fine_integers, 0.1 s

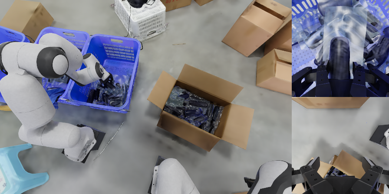R 154 -600 487, 0 -2 -100, -47 88 -2, 85. L 433 341 126, -9 -28 -96, -96 29 1, 41. Camera 115 -107 1134, 31 12 -94, 36 -93 0
15439,-59995,48672,7628,-30409,298,8496,43257,34118,12558,17183,-23221,2490,4093

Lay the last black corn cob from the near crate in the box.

15440,-60008,48671,7624,-30428,291,8494,43100,33316,19107,17526,-23036,2398,81
